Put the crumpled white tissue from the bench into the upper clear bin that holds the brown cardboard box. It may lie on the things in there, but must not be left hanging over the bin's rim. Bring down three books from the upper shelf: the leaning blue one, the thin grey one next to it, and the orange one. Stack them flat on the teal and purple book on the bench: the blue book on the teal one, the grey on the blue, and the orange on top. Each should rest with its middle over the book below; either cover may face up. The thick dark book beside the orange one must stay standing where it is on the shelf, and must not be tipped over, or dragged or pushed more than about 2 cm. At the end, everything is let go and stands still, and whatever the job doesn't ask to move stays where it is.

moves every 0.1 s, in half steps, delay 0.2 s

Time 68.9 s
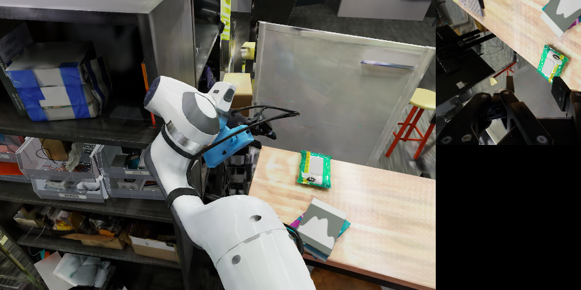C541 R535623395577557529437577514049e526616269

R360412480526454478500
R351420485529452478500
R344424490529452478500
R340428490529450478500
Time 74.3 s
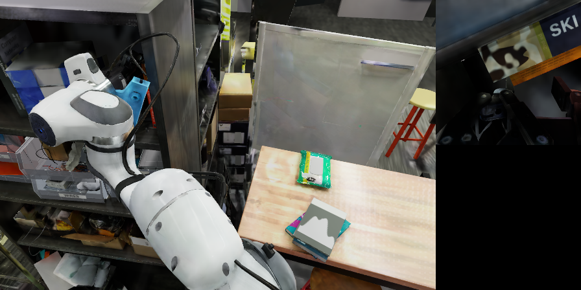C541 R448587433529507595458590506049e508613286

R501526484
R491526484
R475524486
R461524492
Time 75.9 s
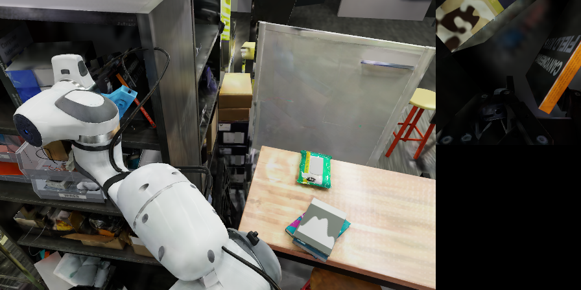C541 R436588435522508597435576509045e504613290

R539592498496498551484
R541586492497498545493
R538566484498500534491
R536548478498500524500
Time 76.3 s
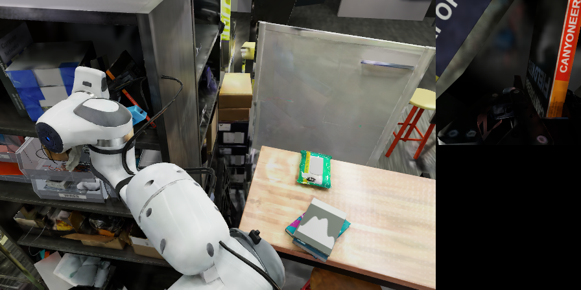C541 R437600440518512598417556508028e505613291

R531526474498500514500
R528514474499500506500
R526506475
R525506476
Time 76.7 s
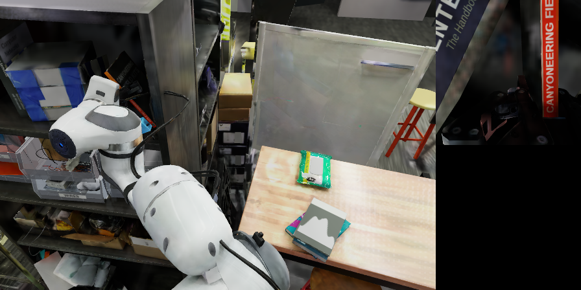C541 R438607441516515598411545508023e506613290

R525506476
R525506476
R522506479
R517506482
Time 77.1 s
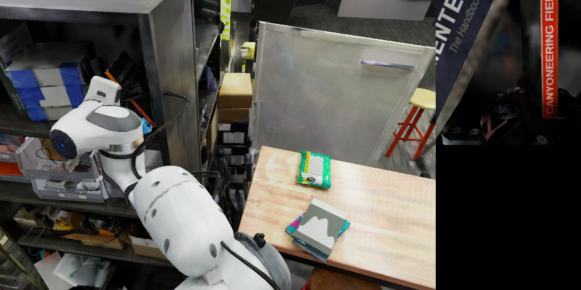C541 R439607440516515598411545508023e507613289

R509506488
R502504496
R497502502
R495500506
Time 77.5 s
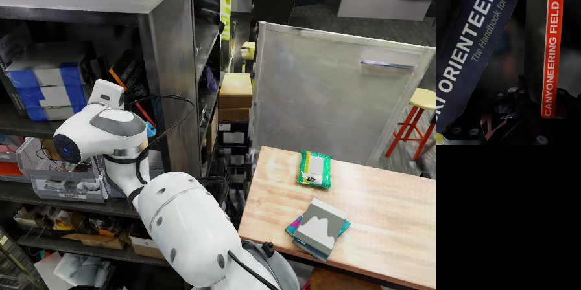C541 R442608437516515598411544508023e509613286

R495498506
R495498506
R495498506
R495498506
R495498506
R495498506
R495498506
R493500508500500500477
R492500506500500500477
R490500507500500500480
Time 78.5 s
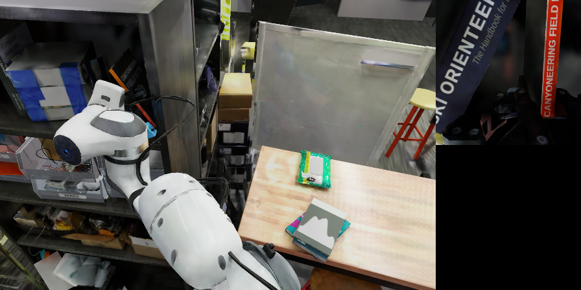C541 R442608437516515597411544508022e509613285

R489500506501500502488
R483492498501500502488
R477484492500500503488
R466472455
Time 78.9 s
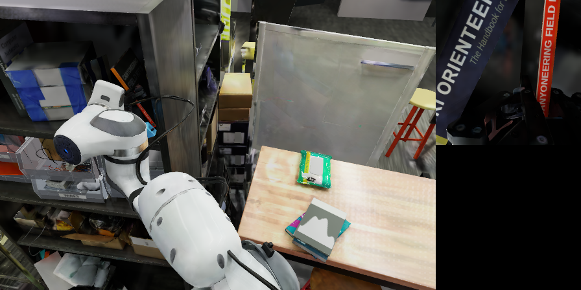C541 R442608437516515598411545507012e509613286

R461460422
R461458362
R467460310
R482464273
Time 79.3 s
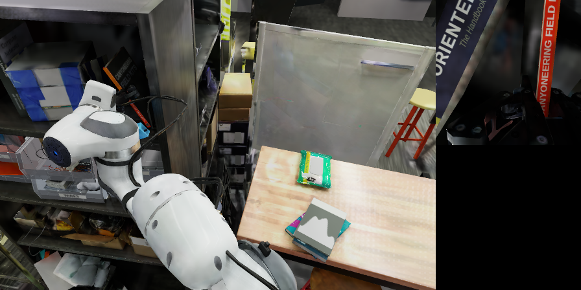C541 R436606433516515598411544508012e509613284

R496474255
R528484258491504494490
R553490272486508495490
R592492290479512496490
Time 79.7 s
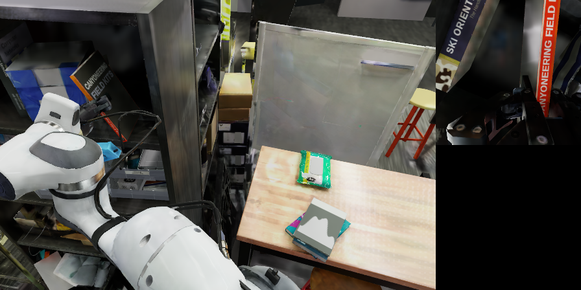C541 R428599409515514598409541508012e513613275

R619492305475516496490
R647506336470520497490
R664520362466522498490
R671552411464524499490
